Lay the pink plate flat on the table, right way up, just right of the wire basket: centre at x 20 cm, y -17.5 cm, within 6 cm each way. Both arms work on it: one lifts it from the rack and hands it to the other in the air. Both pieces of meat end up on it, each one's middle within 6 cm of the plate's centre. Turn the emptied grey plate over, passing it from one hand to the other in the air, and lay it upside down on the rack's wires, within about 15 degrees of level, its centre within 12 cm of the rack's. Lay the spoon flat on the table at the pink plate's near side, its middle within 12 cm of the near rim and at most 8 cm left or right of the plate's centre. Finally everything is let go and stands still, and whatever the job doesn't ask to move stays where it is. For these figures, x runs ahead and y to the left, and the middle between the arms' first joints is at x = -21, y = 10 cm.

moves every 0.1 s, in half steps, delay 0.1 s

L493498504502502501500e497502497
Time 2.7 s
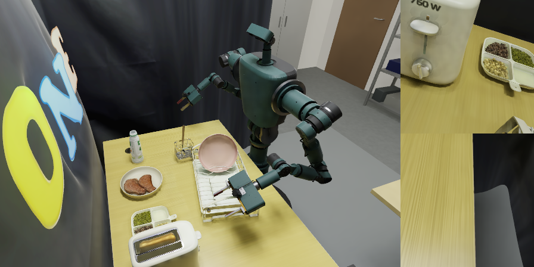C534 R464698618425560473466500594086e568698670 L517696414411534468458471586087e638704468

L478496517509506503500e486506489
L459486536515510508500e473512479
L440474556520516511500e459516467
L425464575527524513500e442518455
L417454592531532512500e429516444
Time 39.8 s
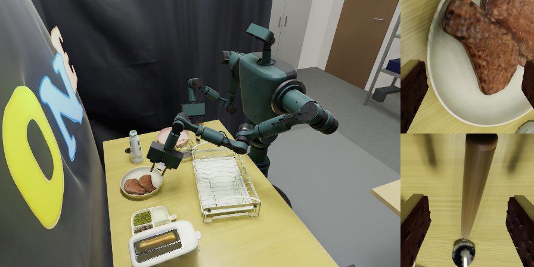C534 R488730609505591458596508528040e544708645 L447715480460592501409460509046e545670480

R492436494512476526508 L520582525505502496489e520532492
R495464497506486513500 L510564514501502498493e512524486
R498492499 L501548504499502498495
L496540501
L496538499
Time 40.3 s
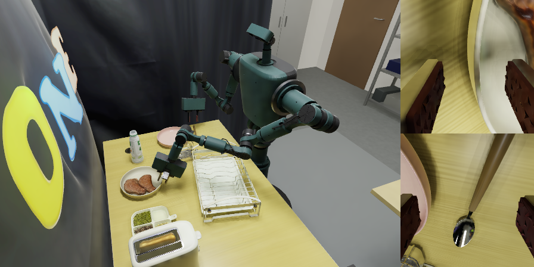C534 R486720609497593464589519541050e537707646 L450732485462593504408462510030e550677479

L498522501500500500470
L500504500500500500470
L500500500500500500486
L500500500500500500495
L500500500500500500495
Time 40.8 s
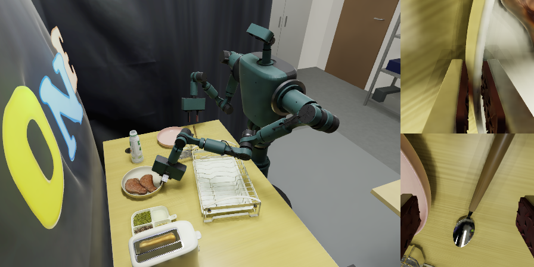C534 R486720609497593464589519541050e537707646 L449736484462593503408462510006e550677478

L500500500500500500495
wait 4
L500492500
L500486500
L500476500
L500468500
L498480501
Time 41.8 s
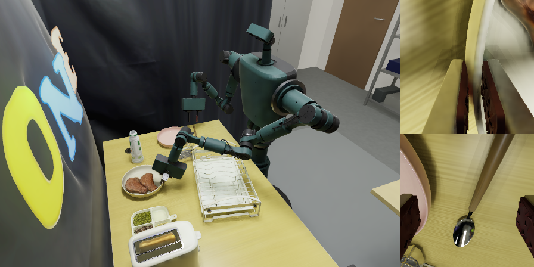C534 R486720609497593464589519541050e536707646 L450733484463593504408463510006e550677479

L498494501
hold
hold
R495490489505492509500 L500488500
R491482476508484519500 L500478500
R483468459513472528500 L501452502500502500495
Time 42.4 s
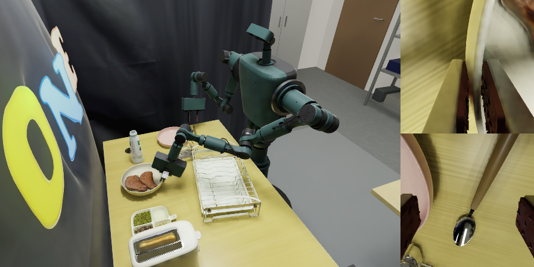C534 R486719607495594466586521545050e534707645 L450730484463593504408463510006e549676479

R477458446517464537500 L502428501500506500495
R474454443517462541500 L503414503501510502495
R477454444516462539500 L505410503500512500495
R476454442518462538500 L508410506500514500495
R476454442518462538500 L513410509501516502495
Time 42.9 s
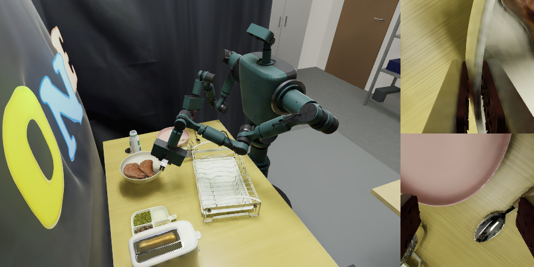C534 R480708592472593474555537575050e522703642 L451710485464593506409463518006e546671480

R476454442516462539500 L529428520500528500495e489490491
R476454440516462539500 L541444532500540500495e495500489
R480450435516462539506 L546472534500540500495
R483444430516462539506 L548492536500538500495
R490438419518464538508 L550504535502538499495
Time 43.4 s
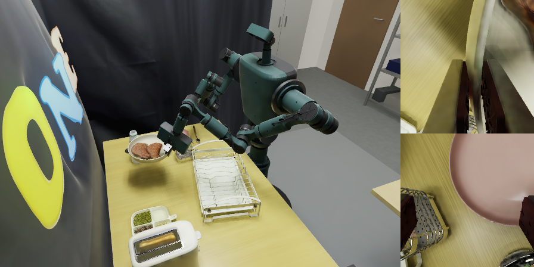C534 R474694576449582474509535593054e505696635 L461694492467593517419463545006e544670480

R496434411515464537506 L549508537502538499495
R501432408515466535508 L549508537500538500495
R505434407514468533507 L550508535500540500495
R509432405512470532511 L529506519500522500495
R509432405511472530509 L506502505
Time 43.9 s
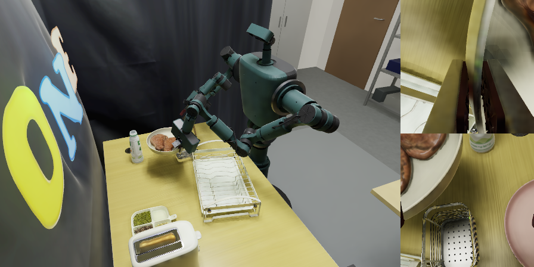C534 R473677551433566466469517593071e492683618 L474696501475593528440463570006e548675481

R509432405513470529512 Le497500490
R511434407513470529509e503462434 Le497502490
R507462448507484517500e514490462
R503492489
hold
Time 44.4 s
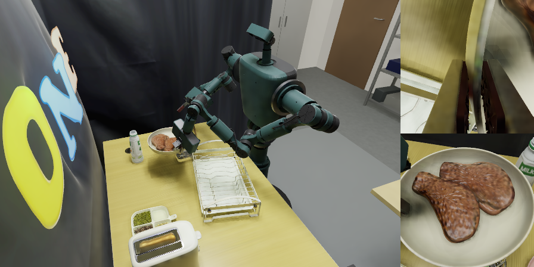C534 R476663531429555456447499585086e490673603 L474696501476593528440463571006e548675480

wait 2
R491522492504500493500
R485544484509500483500
R477572473517502472490e533528490
R471594465521502465490e538528482
R476590470517502472494
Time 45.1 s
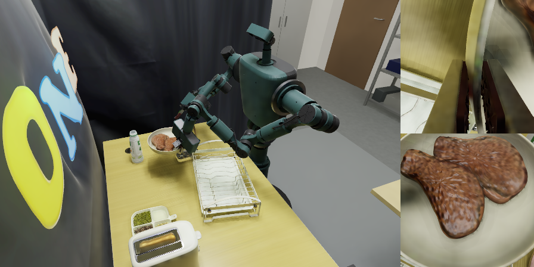C534 R471675527438569463448500585078e493676603 L474696502476593528440463571006e548675480

R481574479511500482500
R486556488505500490500
R489542493e521524508
R492538494e523526508
R493538496
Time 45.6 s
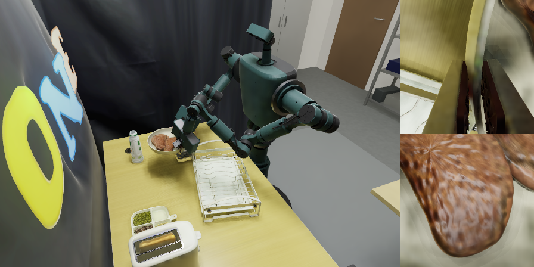C534 R467692523447579468448500586074e497680603 L474696502476593528440463571006e548675480

R496520499500500500460
R500504500500500500460
R500500500500500500460
R500500500500500500460
R500500500500500500460
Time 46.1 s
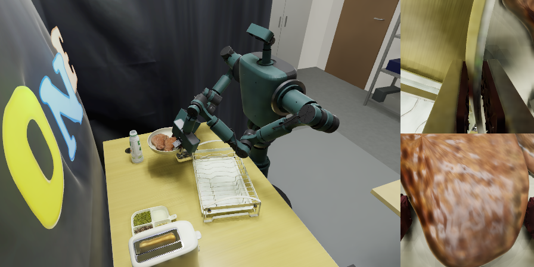C534 R466695522447579468448500586059e499682604 L474696501476593528440463571006e548675480

hold
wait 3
R501482504
R500466508
R502446520500502500460
R504430534500506500460
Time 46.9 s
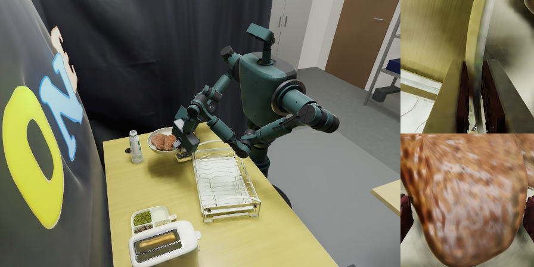C534 R466690524447579468449500586058e498681604 L474696501476593528440463571006e548675480

R503458572500520500460
R501492606500532500490e522532518
R500510619500536500490e528540529
R502514618499536498490
R503516620502536499490
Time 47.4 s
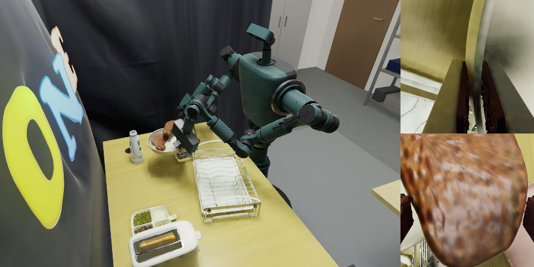C534 R467684548441579482471500596058e500685607 L474696501476593528440463571006e548675480

R502518618502538499490
R502540610500536500490
R503562599500534500490
R506592567502526499490
R507612536502518499490
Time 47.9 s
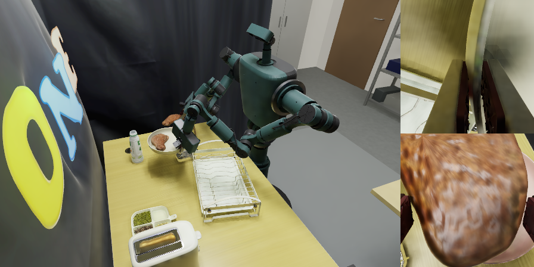C534 R468695577439579502504500600058e506694622 L474696501476593528440463571006e548675480

R507618515502512499490
R506620505502510499490
R505614503502508499490
R504604501502506499490
R502574501
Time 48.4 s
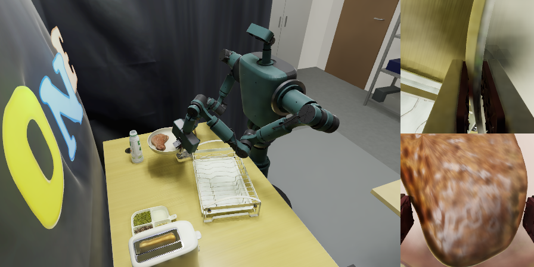C534 R469726579439579510515500599057e518702638 L474696501476593528440463571006e548675480

R501546502
R500522500
R502506501
hold
hold
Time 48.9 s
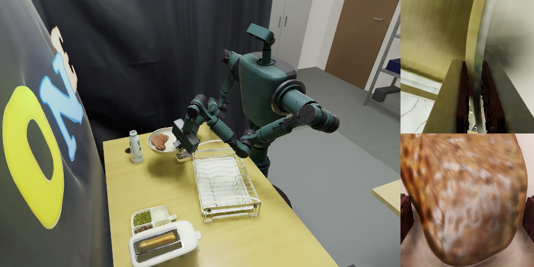C534 R469735580439579511516499599057e521703641 L474696501476593528440463571006e548675480

hold
R500500500500500500514
R500500500500500500514
R500500500500500500510
hold
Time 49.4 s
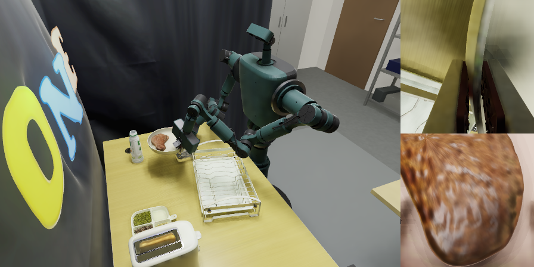C534 R469735580439579511516499599071e521703641 L474696501476593528440463571006e548675480

hold
hold
R502474499 L498500499500510500495
R506446498 L495500497499518498495
R501412496497486503500 L489500497500528500495
R494386495497472505500 L484500496500540500495
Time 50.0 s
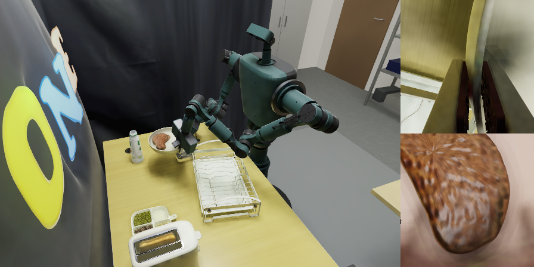C534 R470726579439579509513499599071e519702639 L473696502479593530448463577006e546673477

R484380496496462507500 L484500494500542500495
R477380494495454510500 L484496494502540499495
R475380493495452512500 L484498494502540499495
R478378488495450512500 L484496494501542502495
R488382468495452512500 L484498494500540500495
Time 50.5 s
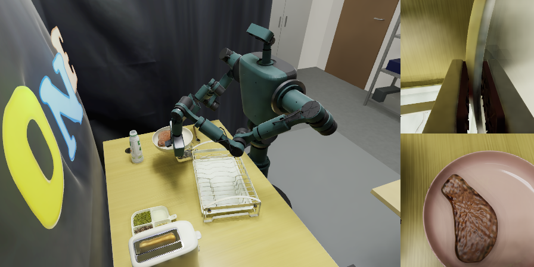C534 R466694577435573480472502596071e504695639 L469696500493593537483462591006e539664469

R498390451495454510500 L484498494500540500495
R513408425494460508506 L491498497500522500495
R524426405496466507506 L498496499
R535444393498472507506
R538454390497476505505
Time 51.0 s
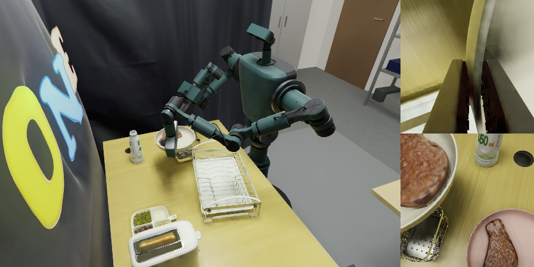C534 R468670559442567454438501579078e491684625 L467696499502593538502462593006e534655464

R540458390497476505506
R540458390497478505505
R523476437499488502500e512484448
R506492484e513502479
hold
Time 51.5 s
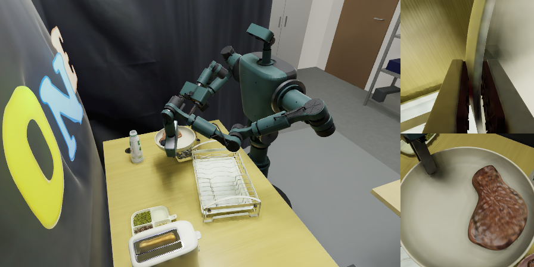C534 R477661535449564443426500567085e490677608 L467696499502593538502462593006e534655464

hold
hold
R485516492503496497500
R468532485506492494500
R447552476510488491491
R432568468513484488491e501516525
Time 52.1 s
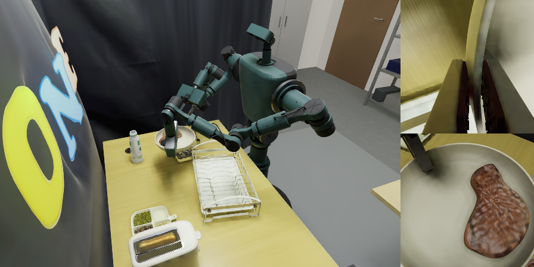C534 R471666533453568443423500563083e490678610 L467696499502593538502462593006e534655464

R427574466515486487491e497506518
R428572463512486486493
R445566471510488491495
R460562479506492494500
R478552484503496497500
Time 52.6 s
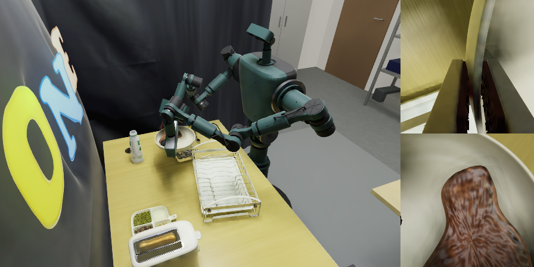C534 R454684524468578446415502553070e488678616 L467696499502593538502462593006e534655464

R491540490e490496522
R496536493e487494525
R493536496
R497520497501500498460
R500504500501500498460
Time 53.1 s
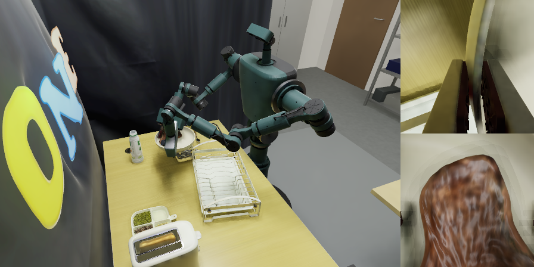C534 R452695522470579447414502552062e487679619 L467696499502593538502462593006e534655464

R500498500500500500460
R499500498500500500460
R499500498500500500460
R500500500500500500460
hold
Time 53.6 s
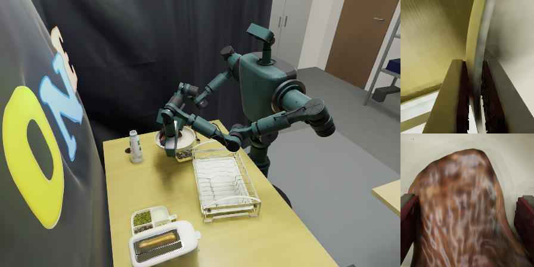C534 R452695522470580447414502552048e487679619 L467696499502593538502462593006e534655464

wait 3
R501486504
R502472508
R502454512
R501440516
R494452548499502502490e476482530
R488472577501506502490e480496558
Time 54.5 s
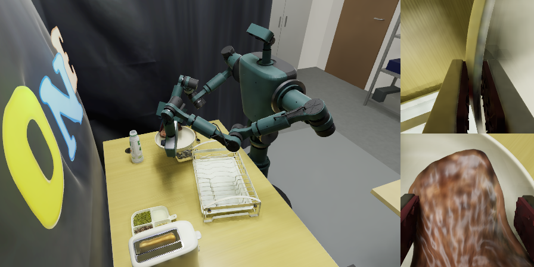C534 R452685526470579447414502552048e484676620 L467696499502593538502462593006e534655464

R480494594500508500490
R478508601500508500490
R477514605502508501490
R479512603501508502490
R479512603500508500490e509504600
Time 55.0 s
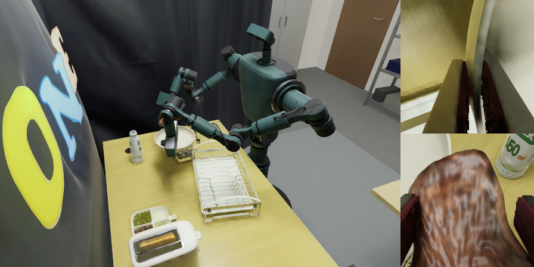C534 R447684551465579449418501558048e483678639 L467696499502593538502462593006e534655464

R479512603500508500490e509494606
R477520603501510502490
R480530600502508499490
R484556580502506499490e543498602
R490578564500508500490e552496601
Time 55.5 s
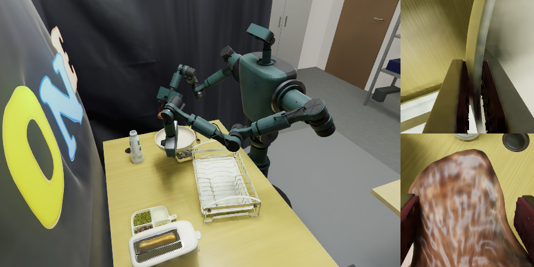C534 R441690578462579452423500563048e490680664 L467696499502593538502462593006e534655464

R496594537
R501604516502504499490
R506606505e536502537
R506606500e526492536
R505598503500502500490
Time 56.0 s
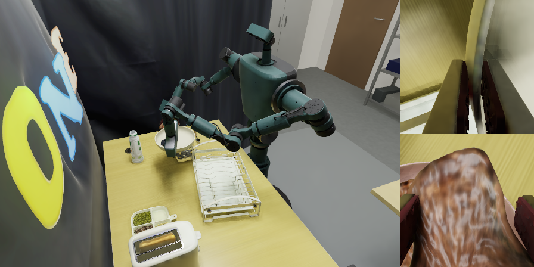C534 R441716584460579454425500566048e502681680 L467696499502593538502462593006e534655464

R502590501
R504566501e503494510
R502542501e489482512
R499518502
R500504500
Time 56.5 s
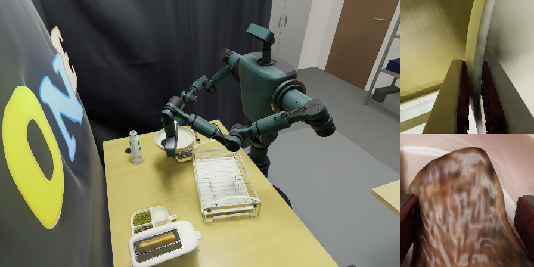C534 R442734585460579454426501567048e505681683 L467696499502593538502462593006e534655464

hold
hold
hold
R500500500500500500514
R500500500501500502514
R500500500501500502510
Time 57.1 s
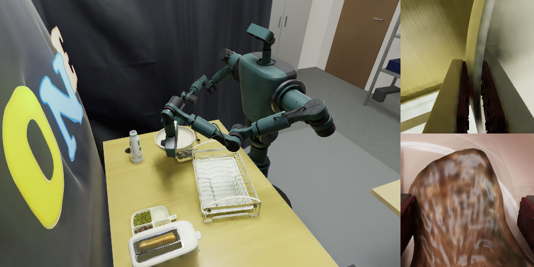C534 R441734585459579454426500567057e505681683 L467696499502593538502462593006e534655464

hold
hold
hold
R502474501 L502490491
R504448505 L504478484501502502495
R512414505492506488500 L505468475
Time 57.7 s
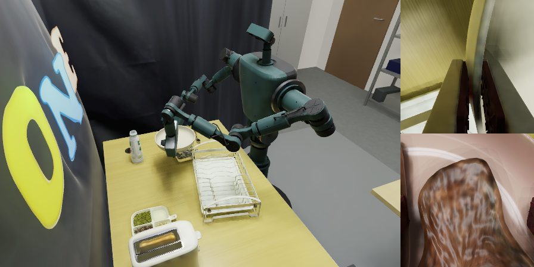C534 R442731585459579454425500567062e504680684 L467695498501593538503462593006e534655464

R522388504487514477500e462452520 L507460469501504502495
R527380500480520468500e461452516 L507456467
R531380499473522460500 L507456467501504502495
R532384480470524457505 L504476480
R529388464472524456505 L500496494
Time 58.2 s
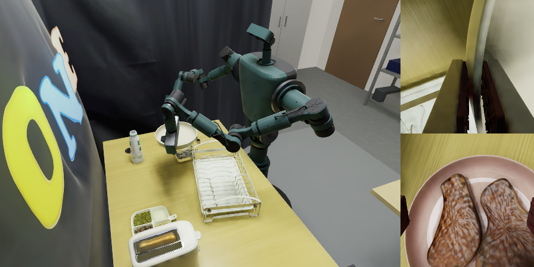C534 R449701585474580445443533575063e496671685 L469684491501592538506462592006e533652460

R522398441473522458506
R517406424473522460500
R515412412474520462509
R512416409476520461508e458508408
R511420407476520461510e465512404
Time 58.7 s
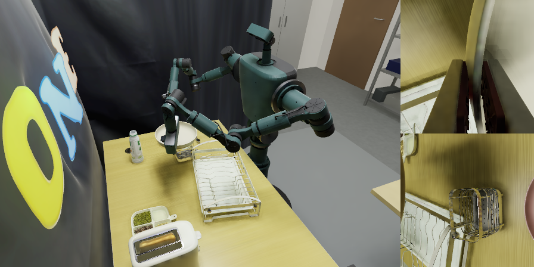C534 R455675566491571430481568571077e484669671 L469684490501592538506462592006e533652459

R515418404474520464507
R509454447485510479500
R503490489
hold
hold
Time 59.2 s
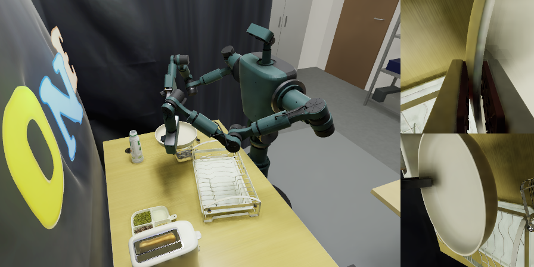C534 R457662551497562421504579561085e479670657 L469684490501592538506462592006e533652459

hold
R512516492501500502491
R524530482502500501491
R541550471502500499480
R555564462502500499483e537556472
R546564459502500499486e537552464
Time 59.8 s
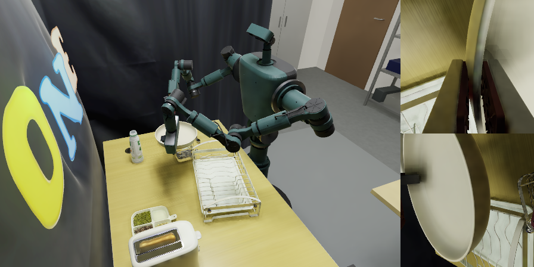C534 R463671547496563422503578563064e482674655 L469684490501592538506462592006e533652459

R534558452502500499491
R516546457502500499494
R505534463
R500530465
R500528465
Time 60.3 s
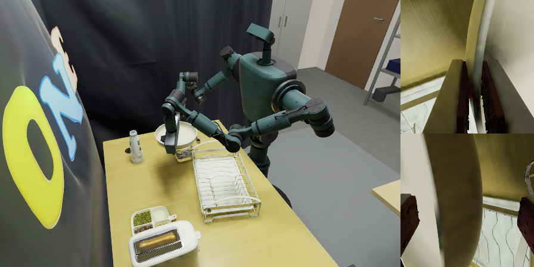C534 R469684536496564423504577564051e487683648 L469684490501592538506462592006e533652459

R500516479500500500460
R501504496500500500460
R500500500500500500464
R500500500498500501482
R500500500500500500484
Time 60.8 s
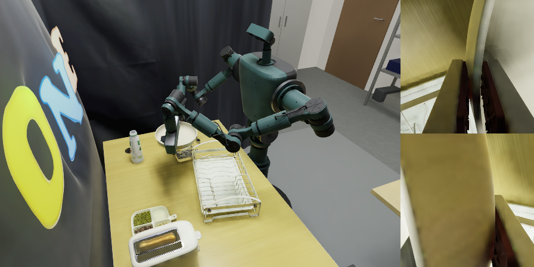C534 R469686532497563423504577563017e488684645 L469684490501592538506462592006e533652459

R500500500500500500484
R500500500500500500484
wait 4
L500500500500500500525
L500500500500500500525
L500500500500500500514
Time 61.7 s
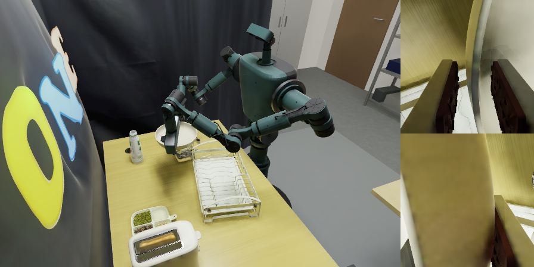C534 R469687532497564423504577564017e489684645 L469684490501592538506462592023e532652459

hold
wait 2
L500480492500500500510
L499458484500500500510
R502492491498506486490 L506438452498500509513
R505484482498512471490 L512426421497500518511
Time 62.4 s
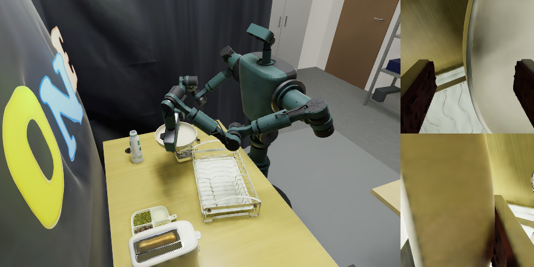C534 R469687532497564423506577564017e488684644 L469678487500592539507462592043e532650457

R507474469499518454490 L519440402494498523500
R509466460497524440490 L524454392492498528500
R511460455495526437490 L527464389493498531506
R511462455495526437490 L529466389493498533506e528538420
R510462457495524437490e511504440 L533470388492498536506e537540414
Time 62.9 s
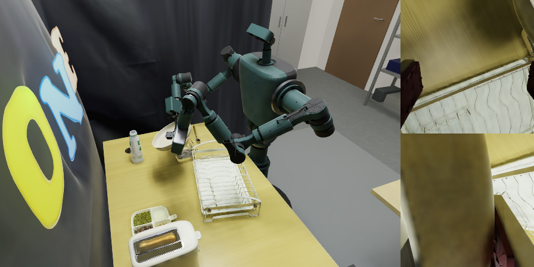C534 R471679523512559420556562555017e487682632 L475663460475591533515470594055e536656444

R510464457495524437490e516506441 L536472385491500538505
R513462454495526437490 L537476387491498540510
R515464454498526438490 L539478388490498543509
R523472451502522437490 L541480387490498543512
R529480450504520436490 L539480388492498542509e578546433
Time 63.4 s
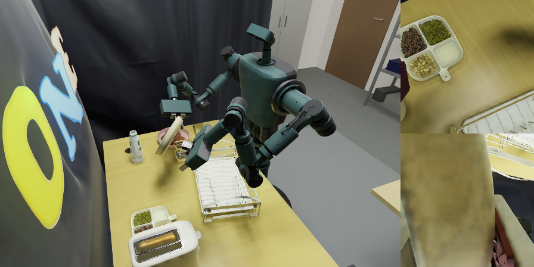C534 R475669511523546414593515533017e491683619 L485655429442577526524486596071e548667424

R542490445507518435490 L541480387491498540511e584546439
R552498445512516436490 L543478387491498540509
R560506442514514435490e545506441 L523490439497498524500
R566510440516510435490e549506441 L506500486
R569512437518510434490
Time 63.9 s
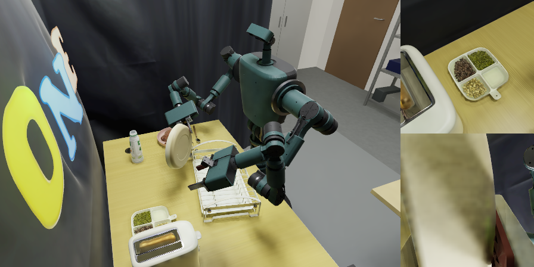C534 R488668495535537414587453515017e499684605 L493650406421557521525500597086e564677414

R569514437518510436490
R569514439516510435490
R569512439516510435490
R567512440518510434490
R567512440518510434490
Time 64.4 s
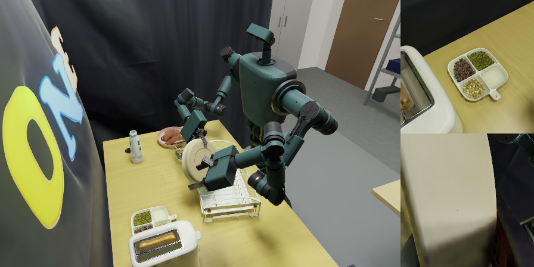C534 R506672479546525415541409495017e513685593 L493650406421557521525500597086e564677414

R567512440516510435490
R569512439518510434490
R549528454513508452490
R530540468508504470490
R513540481505502482490
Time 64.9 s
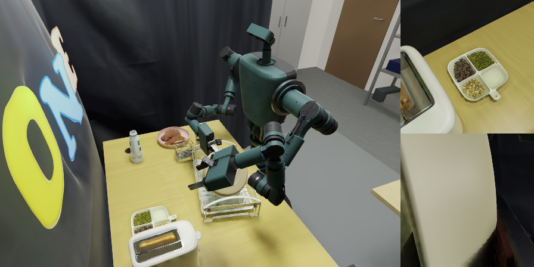C534 R521678464548512413488403480017e527685586 L493650406421557521525500597086e564677414

R507538489503502489490
R503520495
R501504498
hold
hold
